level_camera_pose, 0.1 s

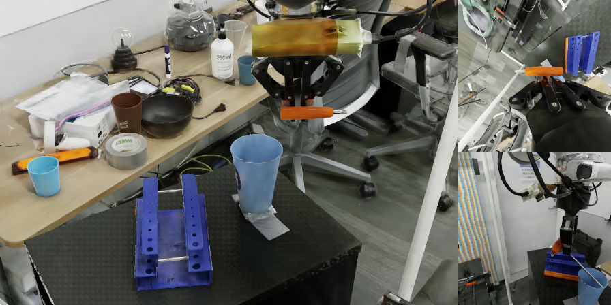R 102 462 756, 9 100 0, -99 9 5, 11. Camera 727, 0 58 82, 100 0 0
R526616439509600500401509505011

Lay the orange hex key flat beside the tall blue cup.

R531624437506599515400505508000
